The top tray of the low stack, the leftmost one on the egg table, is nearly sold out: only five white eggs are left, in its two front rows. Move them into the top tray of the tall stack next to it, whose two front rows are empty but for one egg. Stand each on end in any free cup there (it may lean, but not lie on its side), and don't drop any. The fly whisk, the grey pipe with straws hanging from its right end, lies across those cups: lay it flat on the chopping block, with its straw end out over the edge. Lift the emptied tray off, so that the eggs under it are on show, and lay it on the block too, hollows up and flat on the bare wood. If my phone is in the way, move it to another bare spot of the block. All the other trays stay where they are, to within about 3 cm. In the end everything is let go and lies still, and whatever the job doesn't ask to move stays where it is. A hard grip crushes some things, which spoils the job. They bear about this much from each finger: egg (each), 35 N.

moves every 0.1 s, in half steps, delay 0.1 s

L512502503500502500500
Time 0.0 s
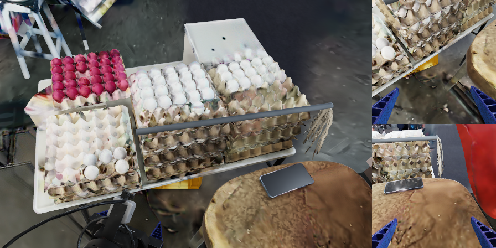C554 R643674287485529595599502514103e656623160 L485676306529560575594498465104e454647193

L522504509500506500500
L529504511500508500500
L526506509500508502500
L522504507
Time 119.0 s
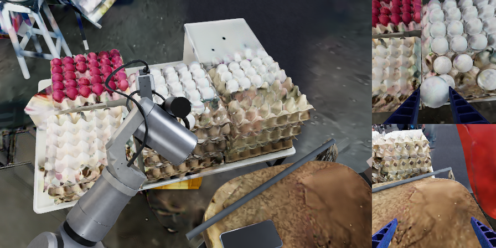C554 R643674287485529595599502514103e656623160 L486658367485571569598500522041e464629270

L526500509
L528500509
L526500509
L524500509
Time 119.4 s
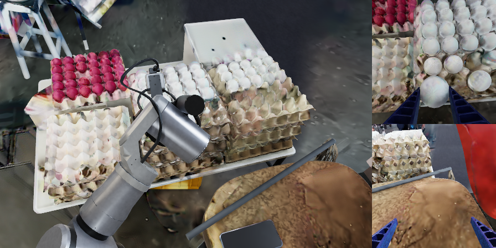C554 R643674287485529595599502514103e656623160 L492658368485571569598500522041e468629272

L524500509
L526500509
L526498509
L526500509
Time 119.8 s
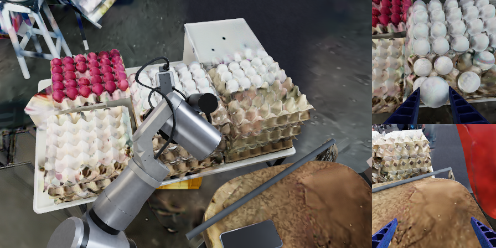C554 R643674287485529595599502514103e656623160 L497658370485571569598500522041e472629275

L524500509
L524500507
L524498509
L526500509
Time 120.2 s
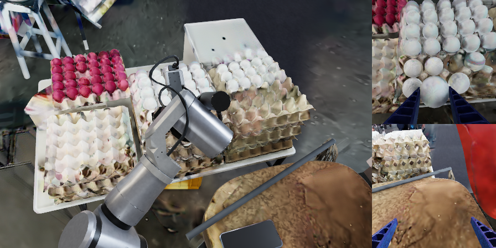C554 R643674287485529595599502514103e656623160 L503658372485571569598500522041e477628277

L526500509
L526500509
L527498511
L527498511
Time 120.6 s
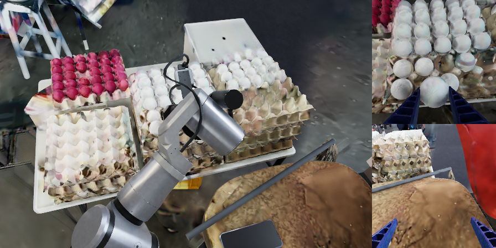C554 R643674287485529595599502514103e656623160 L508658373485571569598500522041e481627279

L527498511
L526500509
L526500509
L526500509
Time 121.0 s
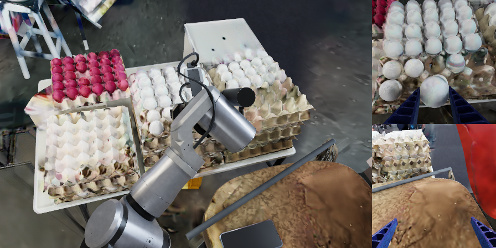C554 R643674287485529595599502514103e656623160 L514658375485571569598500522041e486626281

L527498511e516488507
L527498511
L526498509
L526500509
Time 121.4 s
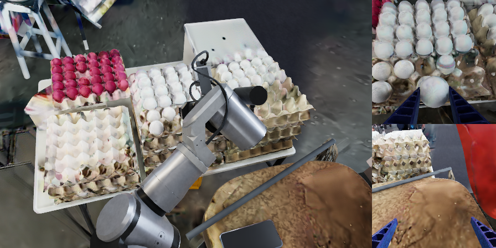C554 R643674287485529595599502514103e656623160 L519658377485571569598500522041e491624282

L526498509
L526498509
L527498511
L527500511
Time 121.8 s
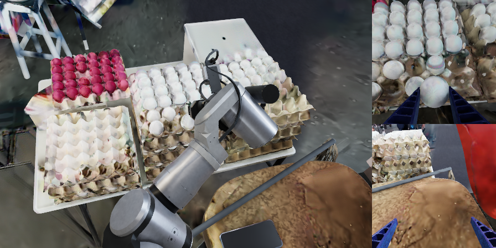C554 R643674287485529595599502514103e656623160 L525659378485571569598500522041e496623283

L524500509
L524502509
L525506511
L527508511
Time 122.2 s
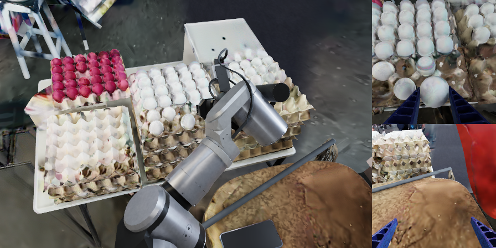C554 R643674287485529595599502514103e656623160 L530659380485571569598500522041e502621284

L525508511
L520506509
L512512507
L506518508
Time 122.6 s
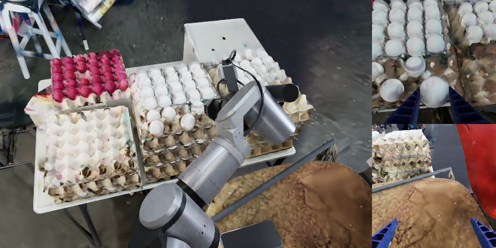C554 R643674287485529595599502514103e656623160 L535661382485571569598500522041e507619284

L504522506
L506518506
L506516506
L504514506
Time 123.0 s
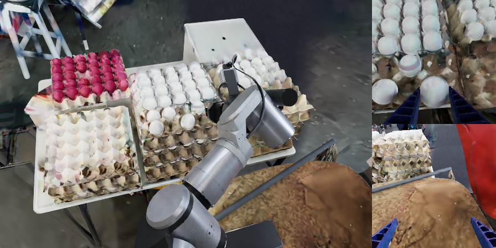C554 R643674287485529595599502514103e656623160 L536666383485571569598500522041e510619284

L502512506
L500510504
L500510502
L500510502
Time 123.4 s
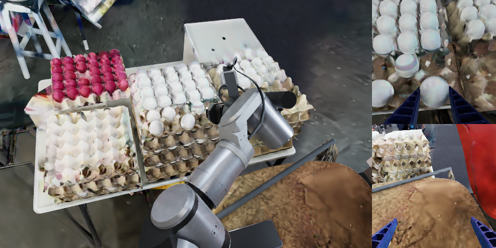C554 R643674287485529595599502514103e656623160 L537668384485571569598500522041e511619283

L500512502
L498510502
L498510502
L498510502
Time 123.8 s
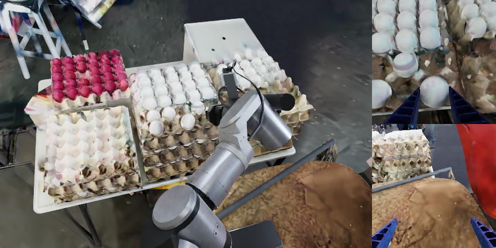C554 R643674287485529595599502514103e656623160 L537670384485571569598500522041e512620283

L498512502
L500510502
L500510502
L500510502
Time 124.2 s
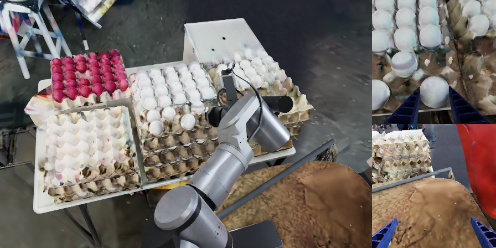C554 R643674287485529595599502514103e656623160 L537672385485571569598500522041e512620283

L498508502e494498502
L500508502e494498502
L496504504
hold
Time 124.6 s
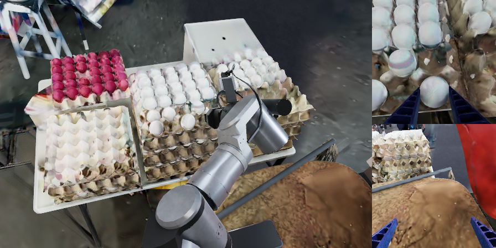C554 R643674287485529595599502514103e656623160 L536674385485571569598500522041e513620283

hold
hold
hold
L500500500502502500514
L500500500502502500511
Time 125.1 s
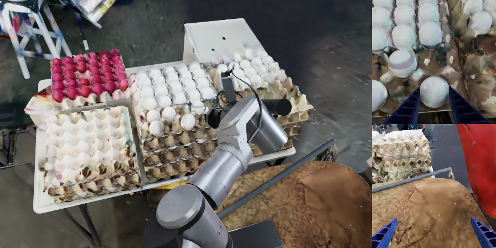C554 R643674287485529595599502514103e656623160 L537674385485571569598500522043e512620283

L500474494500500500507
L498446490
L487432481502494494500
L472436467502488490500
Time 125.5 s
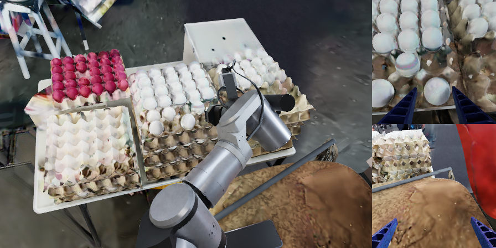C554 R643674287485529595599502514103e656623160 L536667383484571569597499523052e509619284

L469466471502488490500
L479488481502492492500
L477500483500492494500
L475498483500492494500
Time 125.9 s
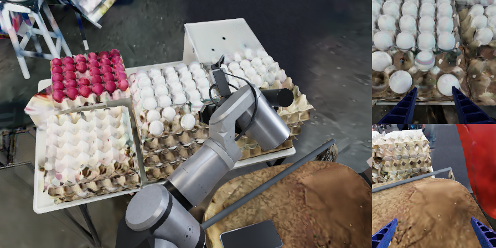C554 R643674287485529595599502514103e656623160 L530661378483572568595493531052e501621284

L479500483500494494500
L479500483500494494500
L477500483500492492500
L475500483500490492500
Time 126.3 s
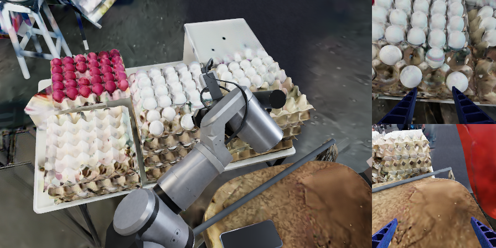C554 R643674287485529595599502514103e656623160 L525661375482573566592489537052e496623283

L475502483500492494500
L477502483500492494500
L475500483500492494500
L475500483502492494500
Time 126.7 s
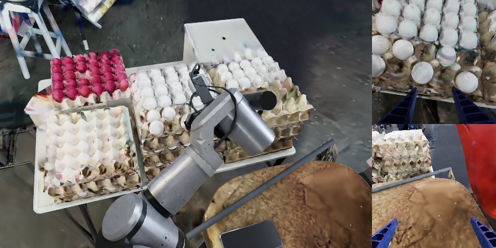C554 R643674287485529595599502514103e656623160 L521661372481574565589485543052e492625282

L475500483502490494500
L475500481500492494500
L475498485500492494500
L475502483500492494495
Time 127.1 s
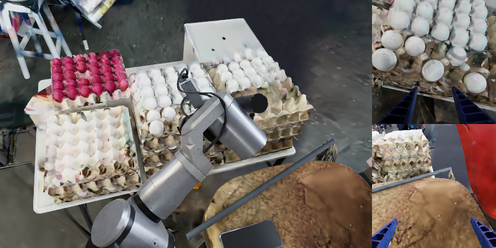C554 R643674287485529595599502514103e656623160 L516661369481575564585481549052e487627280

L475502481502492492495e466500492
L473500481502490492500e464498492
L473498483500492496500
L479502483500494496500
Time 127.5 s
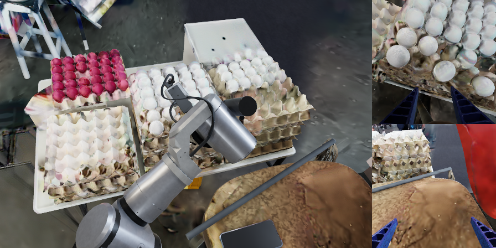C554 R643674287485529595599502514103e656623160 L511662365480576562580476555048e482628279

L475500483502492494500
L475502481500492494500
L475500481500492494500
L475500481500490494500e465492490
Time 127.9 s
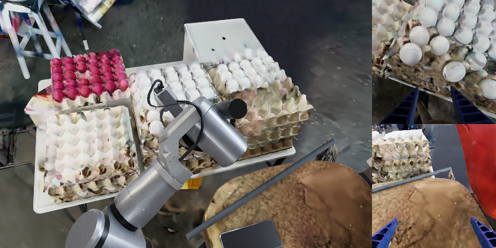C554 R643674287485529595599502514103e656623160 L506662362480577561576473559048e478629277

L477500483500492494500e466488492
L477498485502494496500
L477502483502492494500
L473502481500490494500
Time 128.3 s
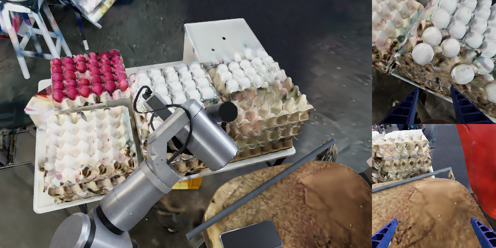C554 R643674287485529595599502514103e656623160 L501662359480578560570469564048e472628275

L473500479500492494500e467490487
L477500481500492494500e465486488
L475502485502492496495
L479504483500494494495
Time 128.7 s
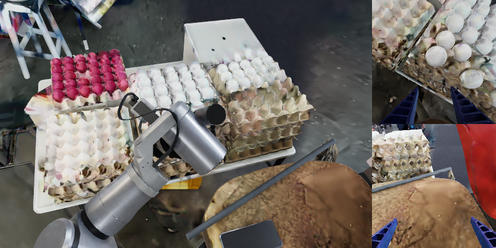C554 R643674287485529595599502514103e656623160 L496662356479579558563466569047e467627273

L475504481500492494500
L473502483502490494500e467486484
L475504483500492494500e465482486
L475504483500494496500
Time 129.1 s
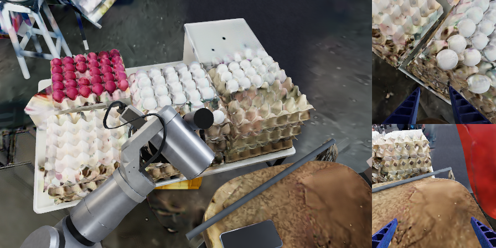C554 R643674287485529595599502514103e656623160 L491663353480580557556462574044e462626270

L477506483500492494500
L475506483500492494500
L475506483500492494500e469486481
L477506485502492496500e469480483
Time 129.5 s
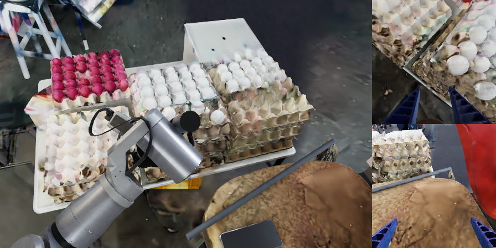C554 R643674287485529595599502514103e656623160 L486664350480581555549460577044e458626267

L477506485502494496500
L479512483500494494500
L473508485500492494500
L475508485500492494500
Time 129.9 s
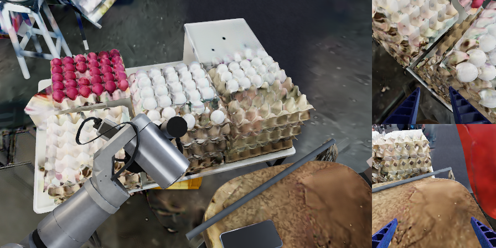C554 R643674287485529595599502514103e656623160 L481666348480582554542458580044e453624263

L477508485500492496500
L479510485500492496500e477484483
L479510487500492494500e477482481
L475514485500492496500
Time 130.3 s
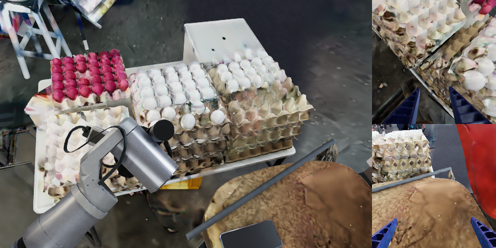C554 R643674287485529595599502514103e656623160 L477668346480583553535456583043e449623260

L477514485500492494500
L477510487500494494500
L477510489500494494494
L477514487500492494494
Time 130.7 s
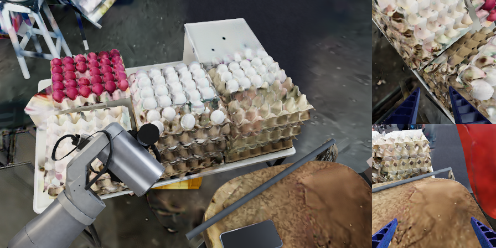C554 R643674287485529595599502514103e656623160 L472670344482584551527454585042e446622256

L475516487500490496500
L475516487500492496500
L477514489500492496500
L477514489498492494500
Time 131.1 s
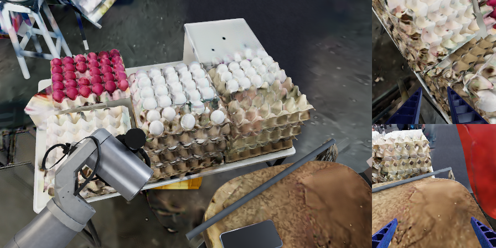C554 R643674287485529595599502514103e656623160 L467674342482585550519453586038e444623253

L480516491500492494500
L476516491500492494500
L475516489500492494500
L477514489500494496500
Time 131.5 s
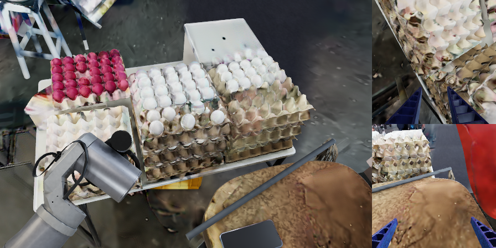C554 R643674287485529595599502514103e656623160 L463677341483586549511453587038e443624250

L480516491500494496500
L480518491500492496500
L480518491500492494500
L480518491500492494500
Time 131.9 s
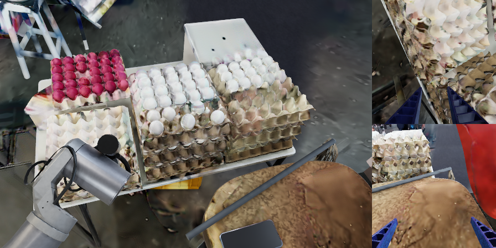C554 R643674287485529595599502514103e656623160 L458680340484586548504452588038e441625247

L482518491498492494500
L484518491498494494500
L482518491500492494500
L480518491500492494500
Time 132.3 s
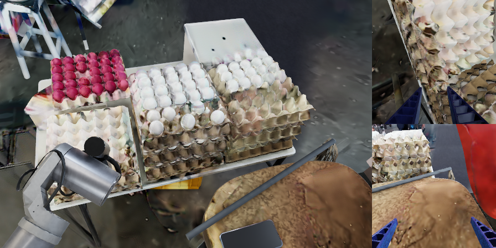C554 R643674287485529595599502514103e656623160 L454684339485587546496453588038e441626244

L480518491500492494500
L482516491500494496500
L484520491500494496495
L484520495500494494495
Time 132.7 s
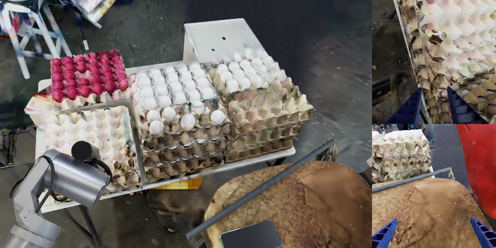C554 R643674287485529595599502514103e656623160 L449687338485588546489453587037e440627242

L482522495498494494500
L482520495500494496500
L486518493500494496500
L488520495500494496500
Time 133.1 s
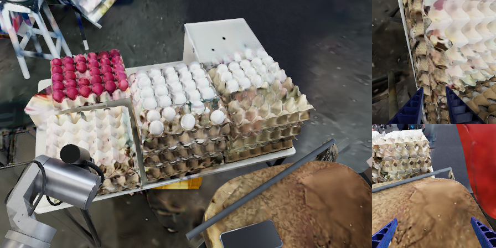C554 R643674287485529595599502514103e656623160 L445692337487588545482453587034e441629241

L490522500
L492522500498498498500
L492518500
L496514502500498498500
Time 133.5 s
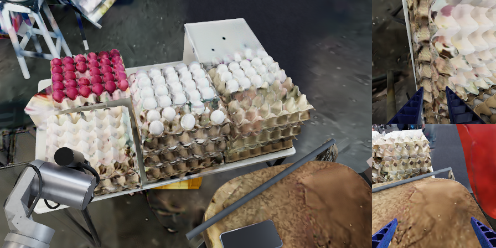C554 R643674287485529595599502514103e656623160 L443696338487589544478454586034e442631241

L498516500e508516498
L498512500
L498508500
L498508504
